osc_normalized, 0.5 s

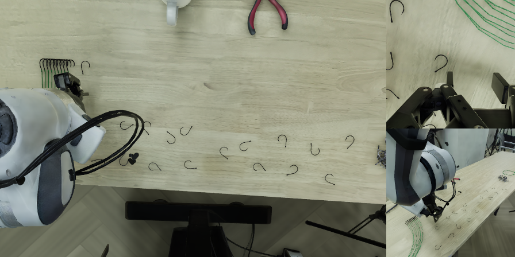R 574 220 35, -3 1 -100, 98 21 -3, 54. Camera 645 -10 751, -15 2 -99, 1 -100 -2

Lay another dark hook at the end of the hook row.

[-0.306, -0.034, -0.001, -0.007, -0.004, 0.369, -0.22]
